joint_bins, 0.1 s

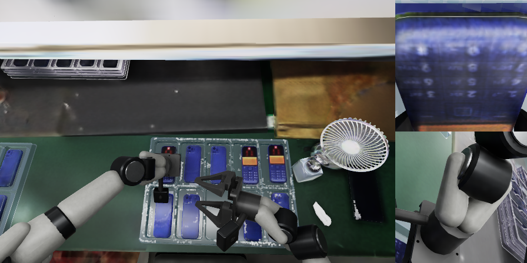R joints 16 40 -3 -133 -11 -29 -53, 388 -11 215, 26 94 -21, 61 1 79, 71. L joints -48 28 -64 -76 -78 -33 -44, 513 104 21, 34 0 -94, 1 100 0, 54. Camera 305 -25 772, 39 4 -92, 2 -100 -3

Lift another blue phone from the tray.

128 128 128 128 128 128 128 203 128 128 128 128 128 128 128 121
